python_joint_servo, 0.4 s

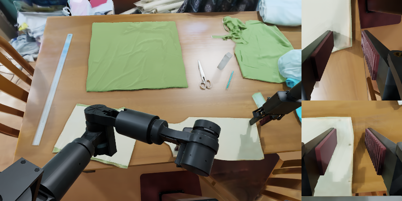R joints -15 32 5 -115 87 71 84, 298 -311 22, -8 0 -100, -11 -99 0, 38. L joints 30 98 -29 -107 -55 113 -20, 180 69 25, 0 0 -100, -99 13 0, 38. Camera 74 215 755, 44 -7 -90, -7 -100 4
right.servo_j([-0.264, 0.552, 0.089, -2.003, 1.525, 1.233, 1.462])
right.gripper.move(0.038)
left.servo_j([0.531, 1.717, -0.498, -1.872, -0.963, 1.969, -0.355])
left.gripper.move(0.038)

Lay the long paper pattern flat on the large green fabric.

right.servo_j([-0.240, 0.556, 0.043, -2.001, 1.517, 1.200, 1.469])
left.servo_j([0.522, 1.702, -0.473, -1.870, -0.972, 1.940, -0.367])
